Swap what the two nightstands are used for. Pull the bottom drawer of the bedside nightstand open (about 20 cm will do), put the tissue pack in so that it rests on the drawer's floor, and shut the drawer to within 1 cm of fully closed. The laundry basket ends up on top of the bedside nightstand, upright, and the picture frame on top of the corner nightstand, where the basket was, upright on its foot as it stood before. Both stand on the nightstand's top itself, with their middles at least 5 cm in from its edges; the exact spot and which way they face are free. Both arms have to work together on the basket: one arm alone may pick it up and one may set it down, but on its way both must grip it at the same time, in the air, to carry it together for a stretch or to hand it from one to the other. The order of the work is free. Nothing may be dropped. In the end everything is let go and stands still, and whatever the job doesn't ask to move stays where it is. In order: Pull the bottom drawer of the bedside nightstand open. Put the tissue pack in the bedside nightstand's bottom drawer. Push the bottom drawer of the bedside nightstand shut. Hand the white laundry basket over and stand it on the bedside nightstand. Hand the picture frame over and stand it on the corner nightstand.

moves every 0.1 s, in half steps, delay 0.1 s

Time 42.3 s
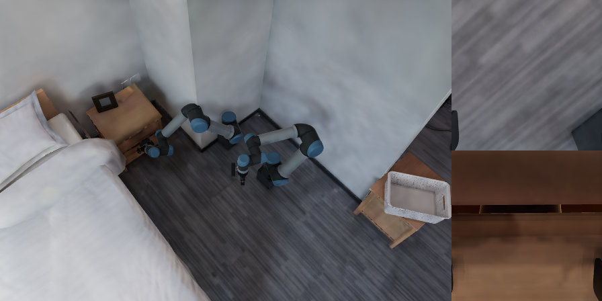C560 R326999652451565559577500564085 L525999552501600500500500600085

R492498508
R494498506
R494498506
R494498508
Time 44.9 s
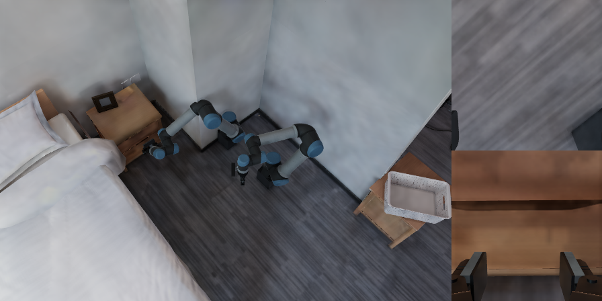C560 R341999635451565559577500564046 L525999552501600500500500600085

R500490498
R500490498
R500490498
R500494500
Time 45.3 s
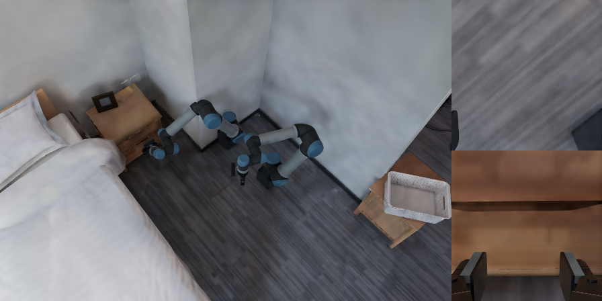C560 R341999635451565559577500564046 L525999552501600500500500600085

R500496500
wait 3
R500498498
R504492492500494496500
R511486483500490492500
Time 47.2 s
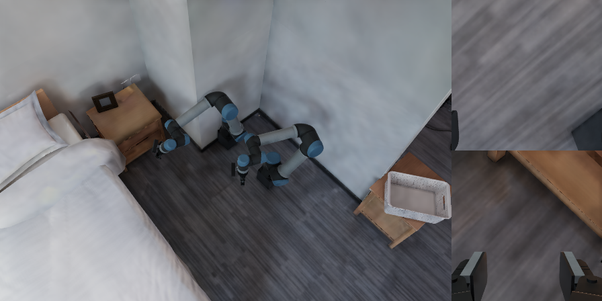C560 R370999605454585524507477597046 L525999552501600500500500600085

R632408433499428476500
R641406439499424478500
R649406448499422480500
R656404456497420482500
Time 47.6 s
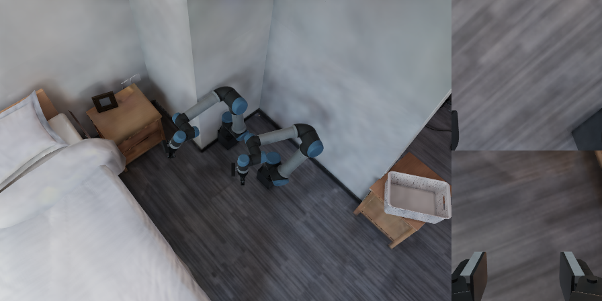C560 R394999593461592504460480589046 L525999552501600500500500600085

R662406462495420484500
R668406473493422488500
R669408481493422490500
R671410491490422493500
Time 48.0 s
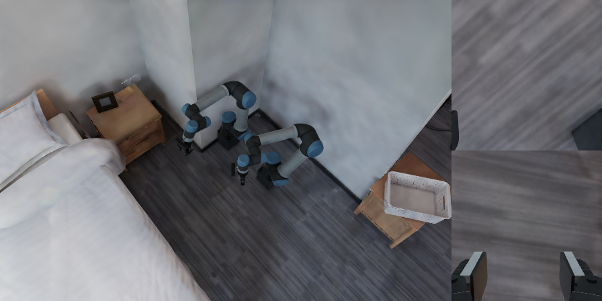C560 R424999587473595484420488559046 L525999552501600500500500600085

R668414499490424493500
R666420508488428495500
R659424516488432497500
R653430522486434499500
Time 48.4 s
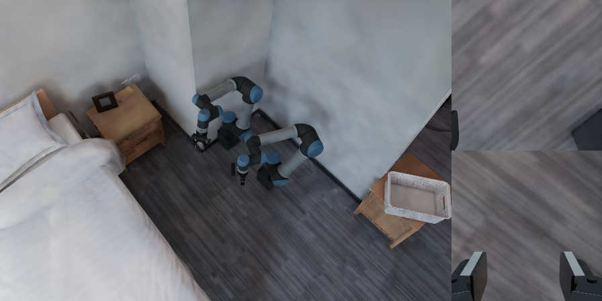C560 R455999588488594469402493517046 L525999552501600500500500600085

R645434527484438501500
R635440529484442501500
R625446532484448501500
R611454532486454501500
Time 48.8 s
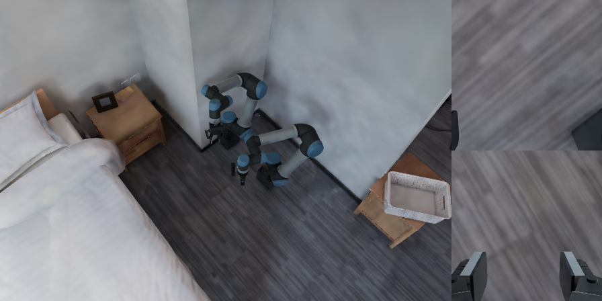C560 R481999593502591458403492479046 L525999552501600500500500600085

R597460531488462501500
R581466526490468501500
R563472523492474502500
R545480516492480502500
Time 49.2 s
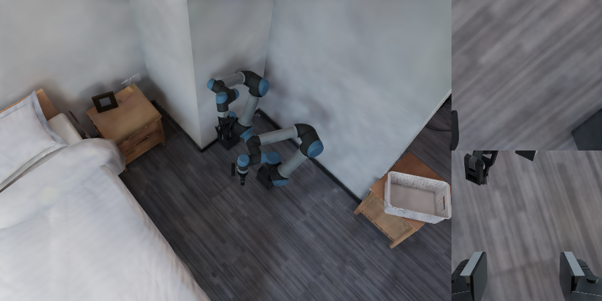C560 R498999598512587453410489457046 L525999552501600500500500600085

R528488509494488500500
R514496503
hold
hold
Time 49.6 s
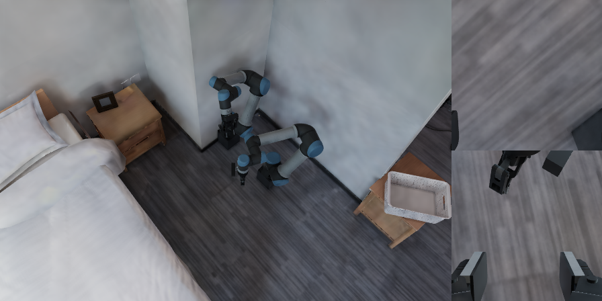C560 R503999600515586451414487451046 L525999552501600500500500600085

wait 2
L498498494500498500500
L497490480498492502500
L494476456494484504500
L492462427492474506500
L493452400490464505500
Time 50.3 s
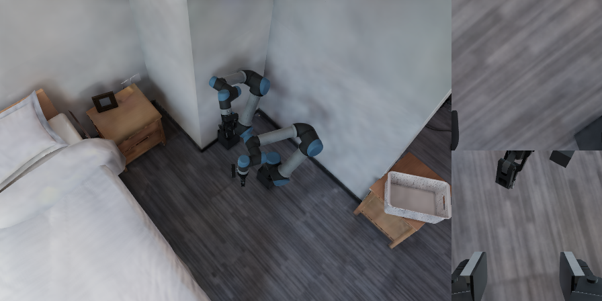C560 R503999600515586451414487451046 L525999547500600498494502600085

L501442372488456507500
L512434346484448507500
L529428321482442507500
L552424300480434507500
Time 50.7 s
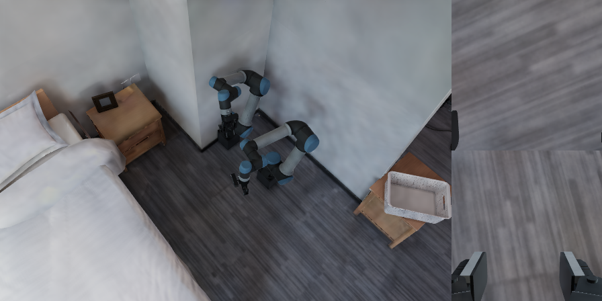C560 R503999600515586451414487451046 L526999523497599489466509593085

L583422282476430507500
L618420270474424507500
L656422264474422505500
L698424268472418505500
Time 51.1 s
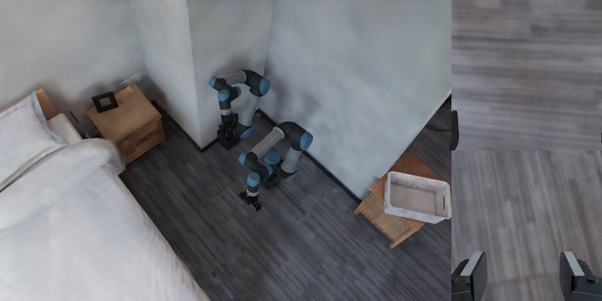C560 R503999600515586451414487451046 L542999484502597474428519567085

L640454353482448503500
L667456364480446501500
L717452359478436501500
L694458378480444499500
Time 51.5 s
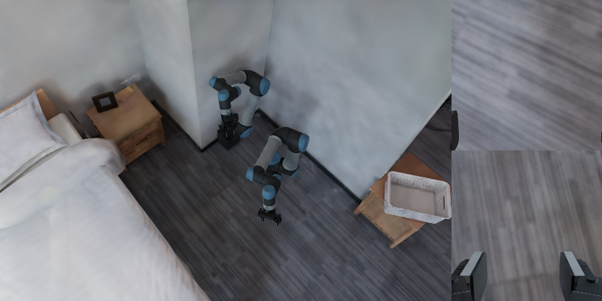C560 R503999600515586451414487451046 L573999454513592464408525531085

L717464399480444499500
L765464409478436497500
L738466422480444499500
L747472453482444497500
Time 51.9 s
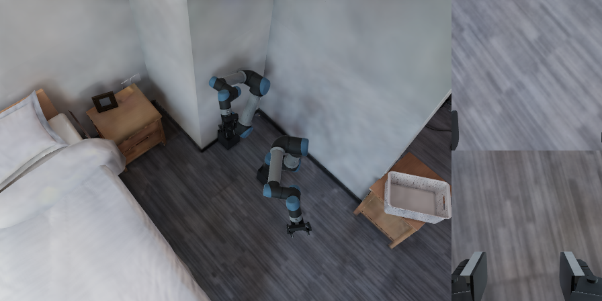C560 R503999600515586451414487451046 L618999433529587459404527489085

L788474477478438495500
L757476481482446495500
L754482511482448493500
L780482538480444491500
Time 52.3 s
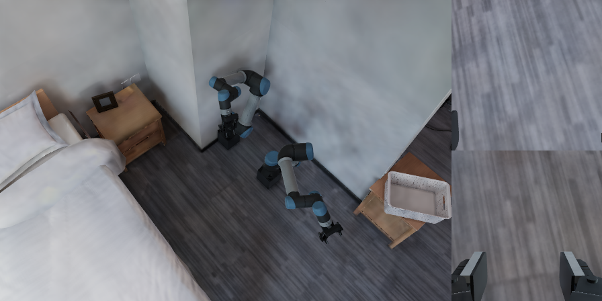C560 R503999600515586451414487451046 L662999429545581462415526455085

L748488539482450493500
L733492562484454493500
L746492589484450491500
L718494579486456491500
